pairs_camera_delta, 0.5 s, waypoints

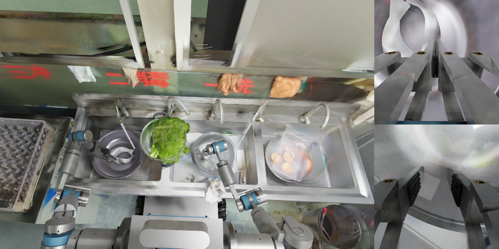R 89 222 1499, -9 24 97, 53 83 -16, 34. L -489 232 1446, 31 46 83, -2 88 -48, 0. Camera 1277, 2 -42 -91

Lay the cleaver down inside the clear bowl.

R: position x=+8 y=-16 z=-40 rotation rx=+0.2 ry=+0.0 rz=-0.3 grip=+12
